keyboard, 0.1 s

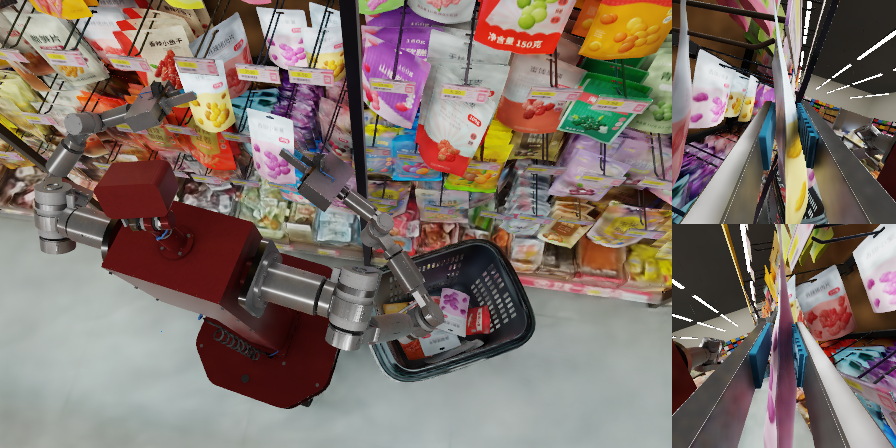R -208 998 632, -78 -33 54, 40 41 82, 18. L -442 921 767, 96 -26 5, -4 -34 -94, 19. Base. Head 19 26. Camera 2044, -8 92 39, 100 9 0

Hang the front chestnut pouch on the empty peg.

R> x15 L> d1 r4 w1 x13
